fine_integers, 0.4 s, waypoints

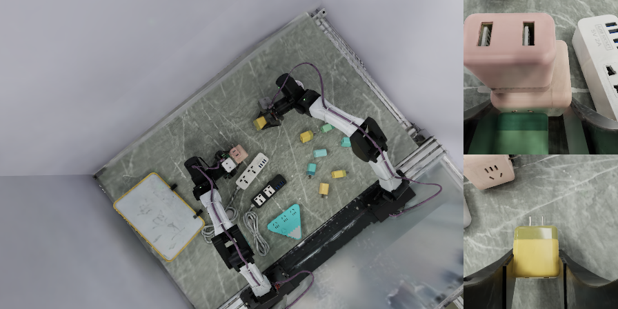R 515 -79 38, 13 91 -40, 97 -21 -16, 41. L 472 84 18, 2 -96 -28, -100 -2 0, 58. Camera 408 153 1347, 6 -5 -100, -61 -79 0
51549,-7887,3824,-17148,-12460,-9675,4133,47185,8414,1782,14333,-14008,10756,5791

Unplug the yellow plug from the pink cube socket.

51606,-7662,6270,-16903,-12745,-10114,2824,45866,9623,-652,14743,-13911,10369,4506
